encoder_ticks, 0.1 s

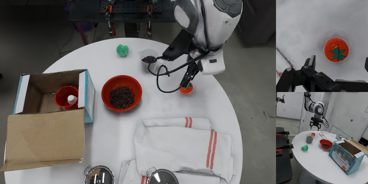R joints 15 36 7 -118 -10 153 -25, 534 228 87, 0 0 -100, -82 57 0, 83. Camera 894 30 685, -45 0 -89, 0 100 0
2218,2455,2132,705,1932,3788,1763,83

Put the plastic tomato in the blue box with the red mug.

2229,2522,2120,734,1922,3826,1772,83
